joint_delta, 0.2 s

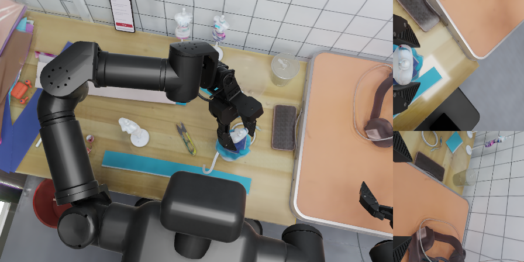R joints 26 -20 -76 -153 -1 74 95, 265 -454 263, 75 31 -59, 36 -93 -3, 108. L joints 70 152 79 -110 54 32 -59, 301 -76 236, -31 -39 -87, -78 62 0, 57. Camera 17 -6 1281, 26 5 -96, 20 -98 0

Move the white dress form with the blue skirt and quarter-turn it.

L495446526430575604595460
